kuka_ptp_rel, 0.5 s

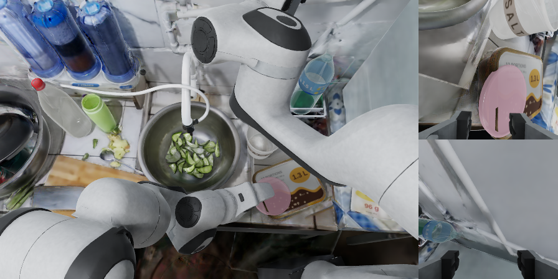R joints -14 -9 27 -117 -64 110 53, 568 -305 507, 37 -82 -44, 25 -36 90, 60. L joints -10 35 -33 -144 36 204 -27, 284 -158 100, 3 -65 -76, 2 -76 65, 38. Camera 156 14 1009, 36 -12 -93, -31 -95 0

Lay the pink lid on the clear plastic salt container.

R: GRIP(59.7)
L: PTP_REL {A1 -4.71, A2 3.58, A3 2.90, A4 2.95, A5 -3.13, A6 1.21, A7 2.32}
L: GRIP(38.6)
